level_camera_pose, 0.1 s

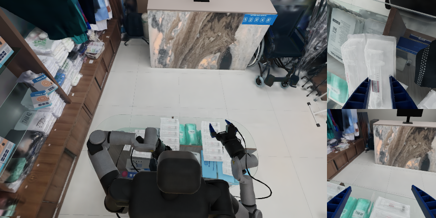R 362 992 510, -23 24 94, 97 -1 24, 102. L 34 1140 333, 33 94 -7, -91 30 -30, 28. Camera 1227, 1 85 53, 100 -1 0
R590748377477524594597499524102 L508785333533594493409530470028

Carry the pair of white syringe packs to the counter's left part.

L502785333534594494410530468017
